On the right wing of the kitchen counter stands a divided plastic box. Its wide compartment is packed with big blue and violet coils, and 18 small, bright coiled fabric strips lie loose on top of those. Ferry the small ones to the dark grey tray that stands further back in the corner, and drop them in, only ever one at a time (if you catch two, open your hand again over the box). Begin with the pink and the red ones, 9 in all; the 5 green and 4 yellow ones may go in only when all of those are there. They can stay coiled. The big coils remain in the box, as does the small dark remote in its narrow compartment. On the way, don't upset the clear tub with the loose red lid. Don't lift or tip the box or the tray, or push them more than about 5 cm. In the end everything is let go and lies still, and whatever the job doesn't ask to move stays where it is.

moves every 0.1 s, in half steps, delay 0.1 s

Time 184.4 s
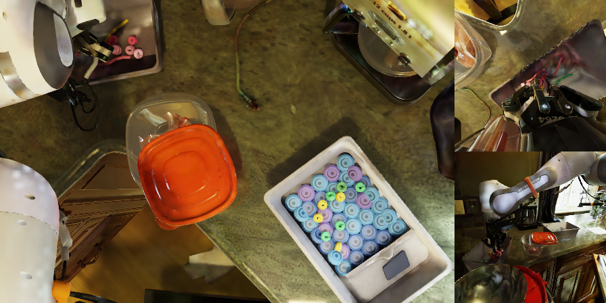C581 R403736312502600498411503546027e428633201

R491508522506500504500
R492504522506500504500
R492502522506500504500
R492502522506500504500
R493504517
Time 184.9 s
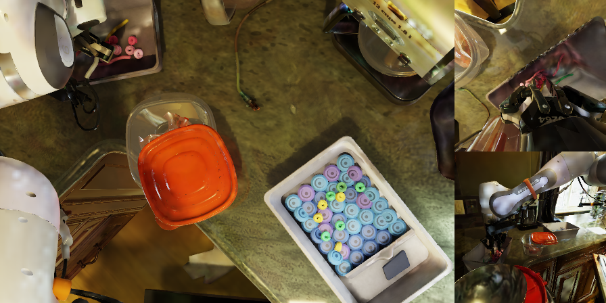C581 R403737312502600498411502546035e428634202

R496504512
R498502507
R499500503
hold
hold
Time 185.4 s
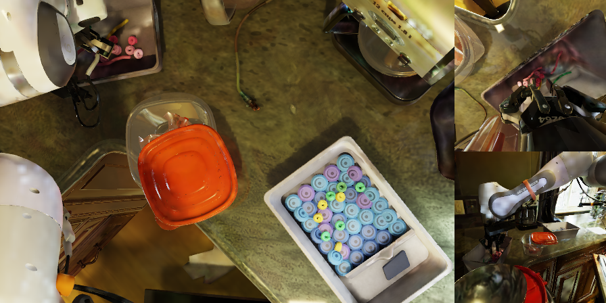C581 R402738315500600500411500546035e428635202

hold
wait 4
R504464494498500501494
R508428491498500501494
R528394476
R544370456
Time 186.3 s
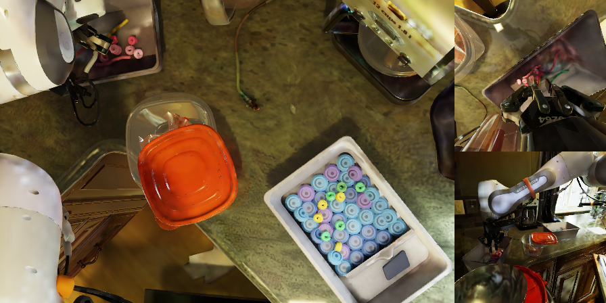C581 R402734316500600502411499547029e429633201

R563390437
R573420423
R580452410494498500500
R582478403493496498500
R583490401494496500500
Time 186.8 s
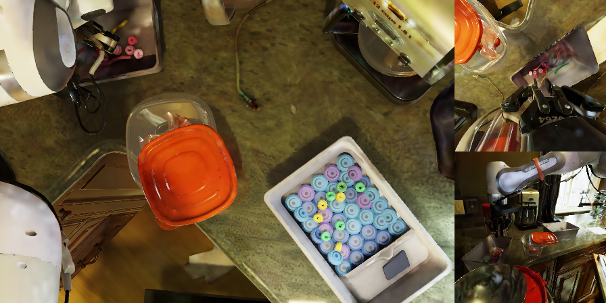C581 R413717311500600502412499548029e433624193

R582496403
R582496405
R583496407
R581496408
R580496410
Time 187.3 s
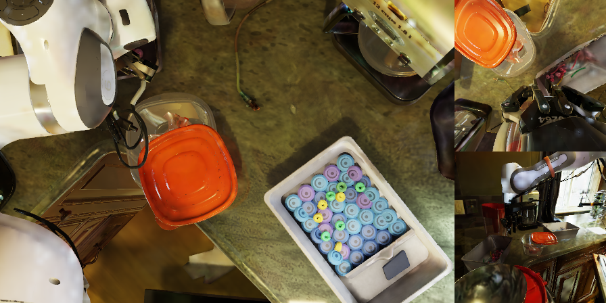C581 R429717298501600499412501547029e437616184

R580496410
R578496411
R578494411
R577494413
R577494413
